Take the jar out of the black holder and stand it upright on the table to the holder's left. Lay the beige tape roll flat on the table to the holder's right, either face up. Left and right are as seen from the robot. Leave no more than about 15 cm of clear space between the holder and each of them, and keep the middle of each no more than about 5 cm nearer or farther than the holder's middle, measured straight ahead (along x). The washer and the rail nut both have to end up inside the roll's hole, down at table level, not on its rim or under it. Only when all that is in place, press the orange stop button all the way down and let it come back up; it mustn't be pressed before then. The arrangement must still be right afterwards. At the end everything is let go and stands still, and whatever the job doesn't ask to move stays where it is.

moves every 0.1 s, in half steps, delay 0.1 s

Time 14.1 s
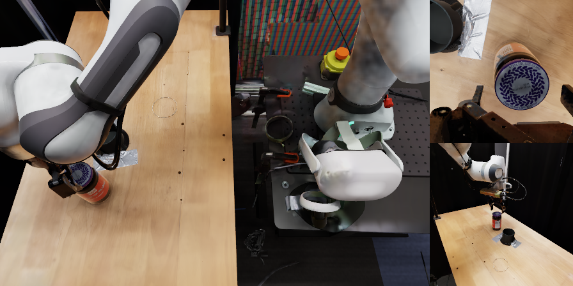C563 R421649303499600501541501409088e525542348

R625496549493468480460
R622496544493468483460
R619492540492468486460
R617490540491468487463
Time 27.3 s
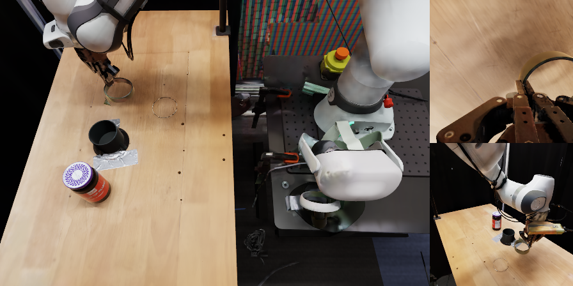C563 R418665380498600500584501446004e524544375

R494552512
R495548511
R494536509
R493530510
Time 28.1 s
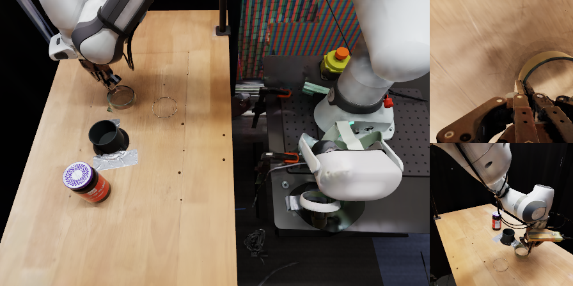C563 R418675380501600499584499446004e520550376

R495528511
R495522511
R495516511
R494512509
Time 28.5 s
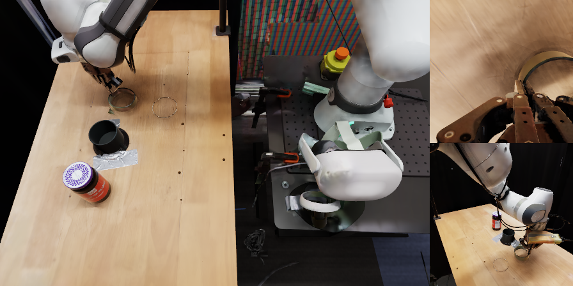C563 R418677380501600499584499446004e520551377

R494510509
R496508508
R497506507
R500504503
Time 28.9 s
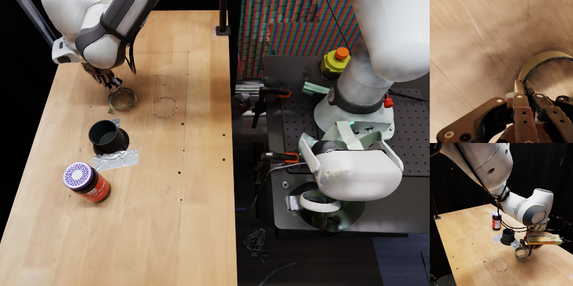C563 R417678381500600500584500445004e519552377

hold
hold
hold
hold
R500498500500500500528
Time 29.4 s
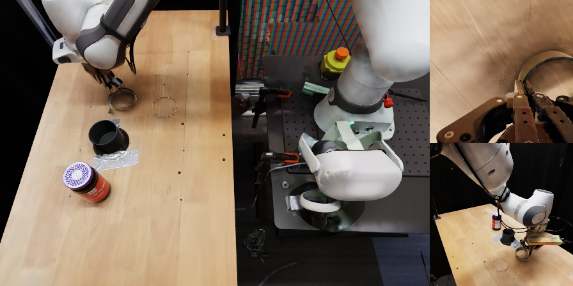C563 R417679382500600500584500445004e519553377

R500498500500500500528
R500498500500500500526
R502498499500500500516
R502476499500500500508
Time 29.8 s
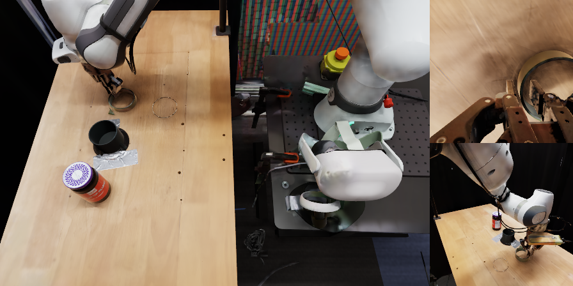C563 R417679382500600500584500445028e519553377

R502452499
R519426489502504496500
R543406477503508493500
R574422460502514486500
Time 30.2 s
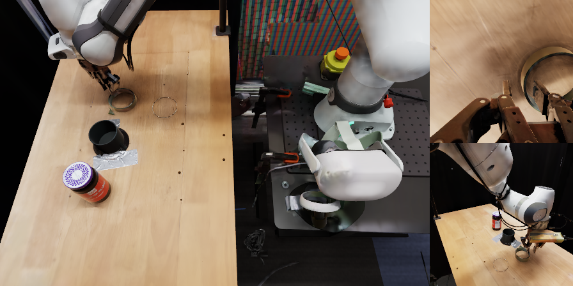C563 R415674382498600501583502444032e520550376

R601446448503520483500
R595470457503516483500
R602484457503518483500
R606486459503520483500
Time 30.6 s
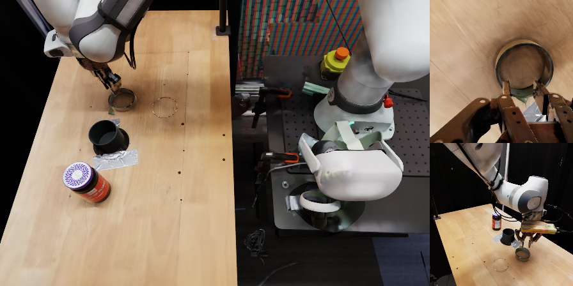C563 R422667375503600503578500438032e524543373

R591486470504516485500
R596482466504516485500
R603480461506520484500
R590480468504516485500
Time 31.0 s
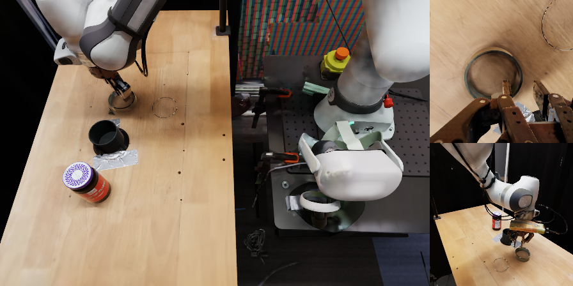C563 R432667370508600504572497431032e527539370

R597480463504518485500
R601478460504520485500
R587480467502516486500
R594478463502518486500
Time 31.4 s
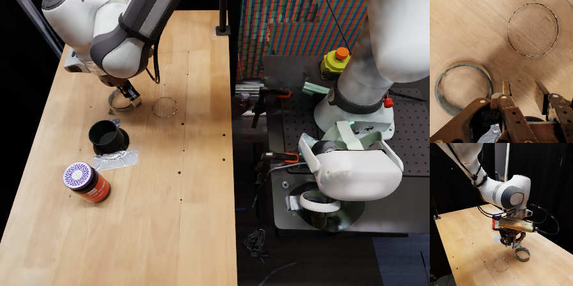C563 R441667364514599506566495425032e531534367

R600478458503520483500
R589480466502518486500
R593480461502518486500
R599478457503520483500
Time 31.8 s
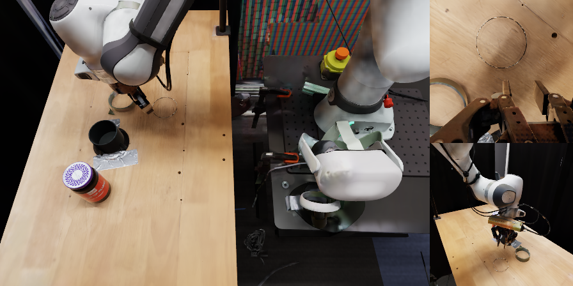C563 R450666359519598507559494420032e534531364

R586480466502518486500
R591478460502518486500
R598478455501520484500
R587478463502516486500
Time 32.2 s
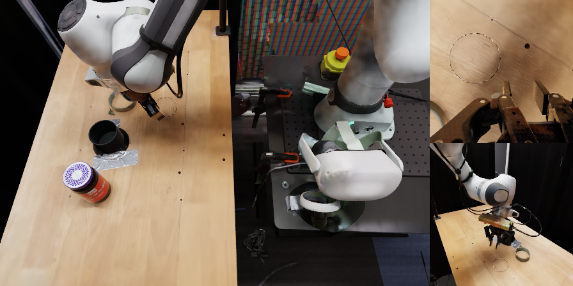C563 R460666354524597507551493415032e537528362

R591478460502518486500
R598476455503520483500
R585478461502518486500
R590476458502518486500
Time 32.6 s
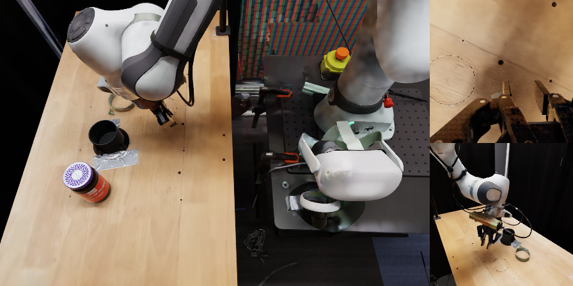C563 R469665348530595507543493410032e540526360

R595476454502520486500
R584478463501516487500
R590476461502518486500
R596476456503520483500
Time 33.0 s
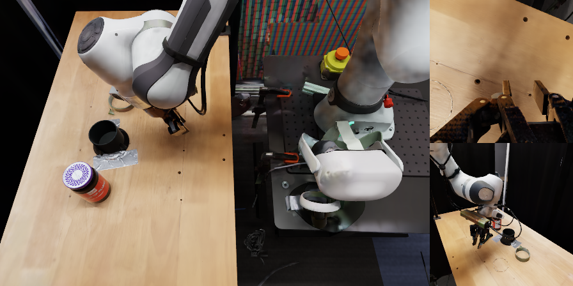C563 R478665342535594506535493407032e543524358

R584478463502518486500
R589476459502518486500
R595476457502520486500
R583476465502516486500
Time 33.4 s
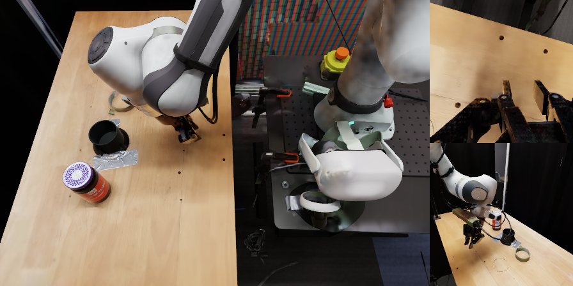C563 R487664337540592504526493404032e546522356

R588476462502518486500
R594476456504520485500
R581476465504516488500
R587476460504518488500
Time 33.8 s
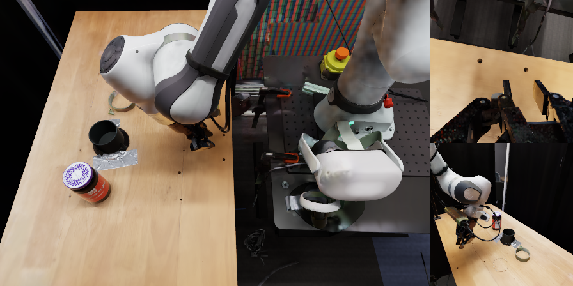C563 R497664331545589502517494402032e549520355

R595474457504520485500
R582476467504516488500
R587476463504518488500
R591474460502520486500
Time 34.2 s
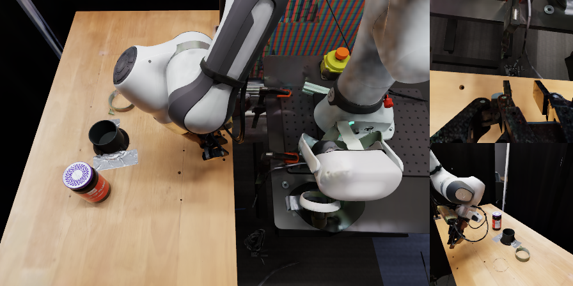C563 R506663325549587500508495400032e552519353

R579476466504516488500
R585478464504518488500
R591478460504520485500
R580480468502516486500
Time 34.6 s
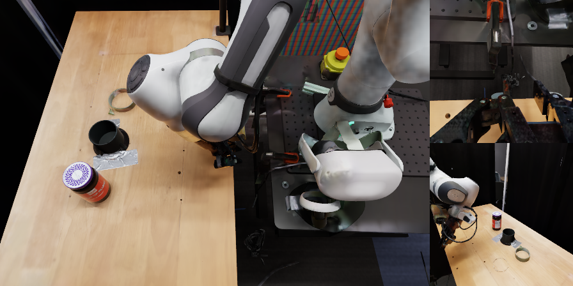C563 R515663320553585497499497400032e554518352

R584488467504518488500
R591496465504522485500
R576496473504518488500
R574510477503512493500
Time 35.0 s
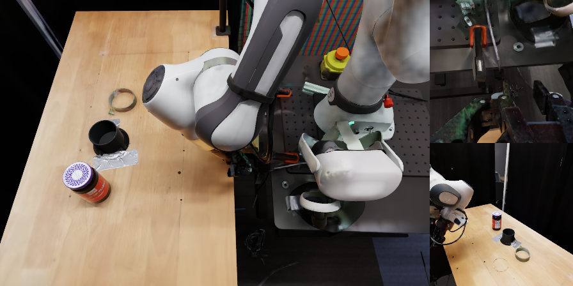C563 R525664314558581494490500401032e556517351

R567518480500506497500
R563524482
R550516487
R541518488
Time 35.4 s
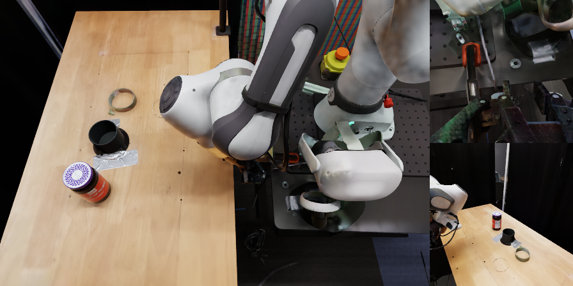C563 R533667312560580493488501401032e556517350

R535518490
R532520490
R532520490
R529518489
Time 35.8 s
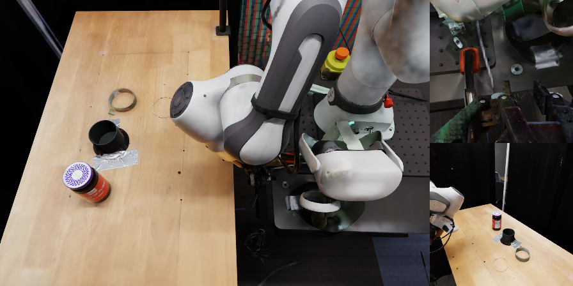C563 R537670312560580494487501401032e556517349

R527516490
R526514489
R526514489
R525510490
